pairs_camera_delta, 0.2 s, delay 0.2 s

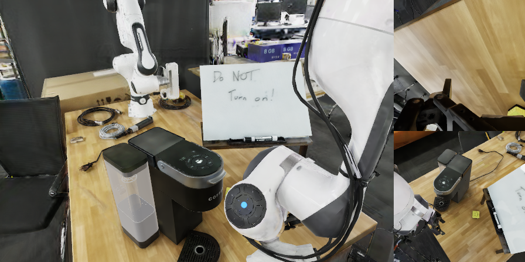R 214 266 663, 41 43 81, -90 34 27, 84. Camera 669, -4 -87 -48

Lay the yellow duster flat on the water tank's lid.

position x=-25 y=-10 z=+61 rotation rx=+2.3 ry=-7.1 rz=+4.5 grip=-1
